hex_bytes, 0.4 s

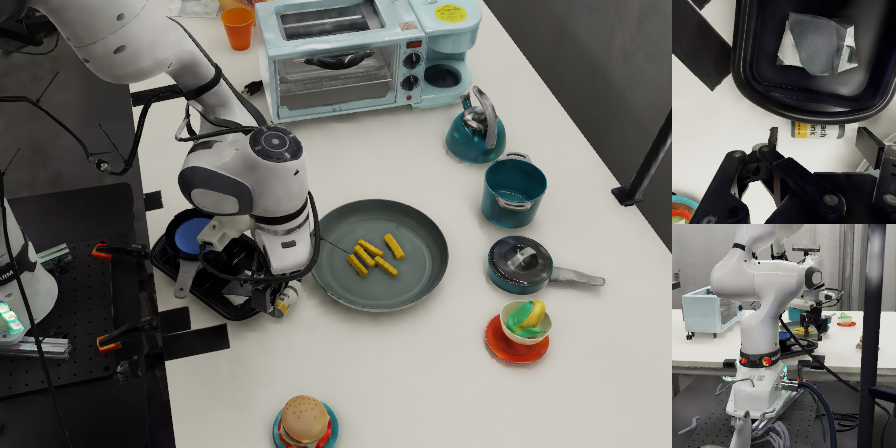R -90 994 724, -2 100 0, 47 1 88, 78. Camera 1031, 0 75 66, 100 0 0

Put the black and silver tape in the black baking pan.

8077F285C8067FC7F91BF
